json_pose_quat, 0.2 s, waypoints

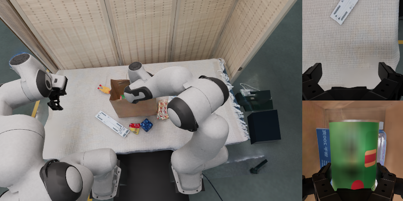R 439 19 128, -2 -1 -100, -100 -3 2, 63. L 327 420 341, 0 -1 -100, -100 2 0, 85. Camera -122 -35 1132, 47 -2 -88, -6 -100 -1
{"right": {"position": [0.439, 0.019, 0.128], "rotation": [0.010, 0.716, -0.698, -0.004], "gripper": 0.063}, "left": {"position": [0.327, 0.420, 0.341], "rotation": [0.003, 0.700, -0.714, 0.001], "gripper": 0.085}}

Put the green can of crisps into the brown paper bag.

{"right": {"position": [0.437, 0.021, 0.122], "rotation": [0.002, 0.715, -0.699, 0.000], "gripper": 0.053}}
